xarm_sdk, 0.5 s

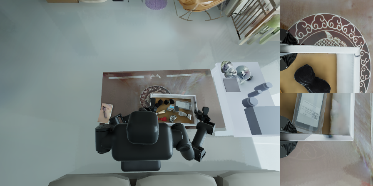R 271 -609 85, 63 -3 -78, -5 -100 -1, 12. L 317 -120 91, 41 -2 -91, -5 -100 0, 12. Camera 7 22 1412, 34 -2 -94, -2 -100 1
right.set_servo_cartesian([271.0, -608.9, 85.4, -179.5, -39.1, -3.2])
right.set_gripper_position(108)
left.set_servo_cartesian([317.0, -119.6, 90.8, -179.7, -24.2, -3.0])
left.set_gripper_position(105)

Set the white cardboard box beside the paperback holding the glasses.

right.set_servo_cartesian([273.9, -611.6, 109.9, -180.0, -40.0, -2.8])
right.set_gripper_position(0)
left.set_servo_cartesian([319.9, -121.9, 113.4, -180.3, -24.8, -2.8])
left.set_gripper_position(0)
